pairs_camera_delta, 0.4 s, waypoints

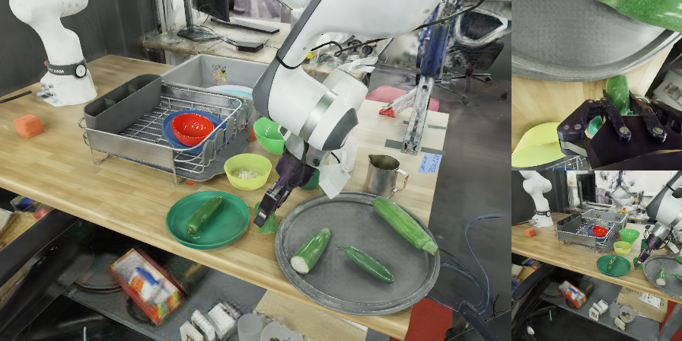R 18 103 868, -45 80 39, -38 22 -90, 37. Camera 602, 0 -83 -56

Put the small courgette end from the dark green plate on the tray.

position x=+7 y=-44 z=-23 rotation rx=-1.5 ry=+3.1 rz=-5.2 grip=-36
